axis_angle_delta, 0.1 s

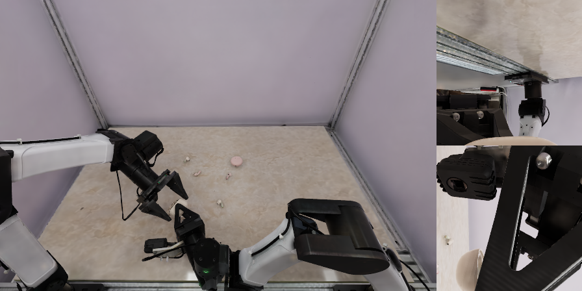R 171 101 147, 87 49 2, 0 -3 100, 23. L 186 115 150, -39 -70 -59, 87 -49 0, 72. Camera -153 -16 674, 75 2 -67, 1 -100 -2

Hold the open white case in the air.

right position: 0.0 0.0 0.0; rotation: -1.00 0.06 0.00 0.1; gripper: 0.0
left position: 0.0 0.0 0.1; rotation: -0.80 -0.12 -0.58 0.1; gripper: 6.7
